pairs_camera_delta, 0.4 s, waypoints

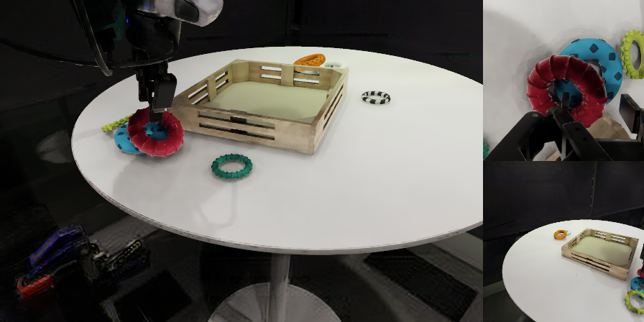R -154 -92 561, -23 70 67, -46 -69 56, 52. Camera 291, -4 -84 -54

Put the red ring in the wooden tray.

position x=-2 y=+15 z=+16 rotation rx=-0.1 ry=+0.6 rz=-0.7 grip=+1
